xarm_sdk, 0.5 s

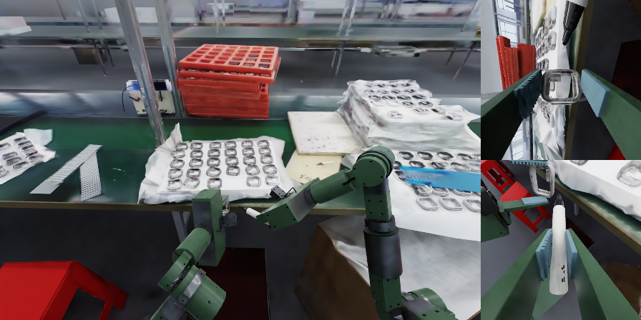R 517 -65 103, 27 57 -78, 73 -64 -22, 16. L 558 42 90, 86 -22 -46, -48 -7 -87, 49. Base. Head 0 38. Camera 138 -1 581, 79 0 -61, 0 -100 0
right.set_servo_cartesian([516.6, -64.7, 102.6, -164.1, -36.2, 39.1])
right.set_gripper_position(160)
left.set_servo_cartesian([558.4, 42.1, 89.9, -117.7, -9.5, -99.1])
left.set_gripper_position(483)
base.move(0.0, 0.0, 0.0)
head.move(0.0, 38.0)

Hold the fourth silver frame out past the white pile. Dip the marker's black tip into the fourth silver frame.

right.set_servo_cartesian([631.3, -133.1, 100.1, -171.4, -37.5, 13.4])
right.set_gripper_position(0)
left.set_servo_cartesian([605.6, 33.1, 88.7, -130.0, -33.2, -71.2])
left.set_gripper_position(68)
base.move(-0.1, -0.1, 0.0)
head.move(0.0, 37.9)
